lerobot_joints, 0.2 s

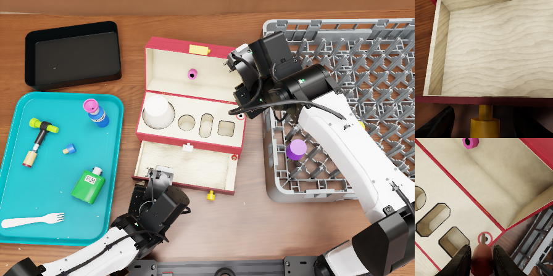R joints 25 98 89 -55 -6 -9, 377 -58 213, 40 29 -87, 58 -82 -1, 15. L joints -44 68 11 -6 -34 -21, 210 167 25, 66 11 -74, -15 -95 -27, 44. Camera 32 36 907, 33 -1 -94, -2 -100 1
{"right_j1.pos": 25.2, "right_j2.pos": 97.7, "right_j3.pos": 89.1, "right_j4.pos": -54.7, "right_j5.pos": -5.6, "right_j6.pos": -9.2, "right_grip.pos": 17, "left_j1.pos": -44.2, "left_j2.pos": 67.8, "left_j3.pos": 11.3, "left_j4.pos": -5.6, "left_j5.pos": -34.0, "left_j6.pos": -20.7, "left_grip.pos": 50}

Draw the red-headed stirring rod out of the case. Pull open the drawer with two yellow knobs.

{"right_j1.pos": 25.2, "right_j2.pos": 97.7, "right_j3.pos": 89.1, "right_j4.pos": -54.7, "right_j5.pos": -5.6, "right_j6.pos": -9.2, "right_grip.pos": 10, "left_j1.pos": -49.0, "left_j2.pos": 59.7, "left_j3.pos": 16.4, "left_j4.pos": -21.5, "left_j5.pos": -35.1, "left_j6.pos": -26.2, "left_grip.pos": 51}
